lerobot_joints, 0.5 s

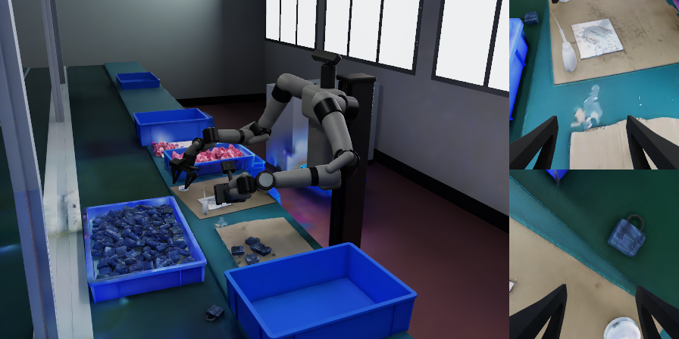R joints -18 22 -21 -103 -36 71 -58, 563 -183 61, 39 10 -92, 65 -73 20, 58. L joints -14 52 -10 -99 20 1 -84, 465 182 136, -4 -84 -54, -100 5 0, 57. Camera 898 1707 817, -31 -89 -34, -94 33 0
{"right_j1.pos": -18.5, "right_j2.pos": 21.5, "right_j3.pos": -21.1, "right_j4.pos": -103.4, "right_j5.pos": -36.1, "right_j6.pos": 71.0, "right_j7.pos": -58.3, "right_grip.pos": 65, "left_j1.pos": -13.8, "left_j2.pos": 51.8, "left_j3.pos": -9.5, "left_j4.pos": -99.2, "left_j5.pos": 19.5, "left_j6.pos": 1.0, "left_j7.pos": -84.4, "left_grip.pos": 64}

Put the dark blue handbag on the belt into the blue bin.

{"right_j1.pos": -14.2, "right_j2.pos": -2.9, "right_j3.pos": 1.9, "right_j4.pos": -93.3, "right_j5.pos": -35.5, "right_j6.pos": 73.6, "right_j7.pos": -42.9, "right_grip.pos": 70, "left_j1.pos": -13.5, "left_j2.pos": 52.0, "left_j3.pos": -9.6, "left_j4.pos": -99.7, "left_j5.pos": 19.5, "left_j6.pos": 1.1, "left_j7.pos": -84.0, "left_grip.pos": 65}
